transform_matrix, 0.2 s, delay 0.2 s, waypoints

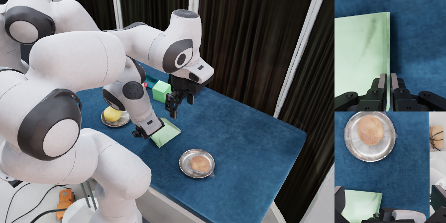R 320 -255 302, -3 -2 -100, -100 2 3, 85. L 347 -73 34, 29 9 -95, -93 29 -25, 4. Camera -305 -687 1016, 57 45 -69, 62 -79 0
right matrix: -0.019 -0.999 -0.031 0.320 -1.000 0.019 -0.018 -0.255 0.019 0.030 -0.999 0.302; gripper: 0.085
left matrix: -0.250 -0.925 0.285 0.347 -0.954 0.286 0.090 -0.073 -0.165 -0.249 -0.954 0.034; gripper: 0.004

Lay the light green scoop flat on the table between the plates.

left matrix: -0.242 -0.927 0.287 0.355 -0.956 0.278 0.091 -0.076 -0.164 -0.252 -0.954 0.029; gripper: 0.000
